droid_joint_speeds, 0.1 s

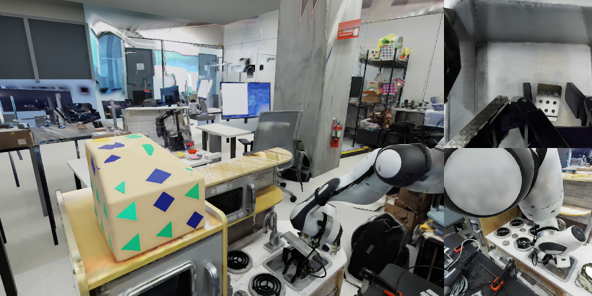R joints -29 79 14 -78 25 151 40, 633 -116 -47, 14 43 -89, 99 1 16, 39. Camera 124 598 737, 78 -57 -27, -59 -81 0

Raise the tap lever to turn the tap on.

[0.03, -0.01, -0.03, 0.01, 0.01, 0.00, 0.03, 0.54]
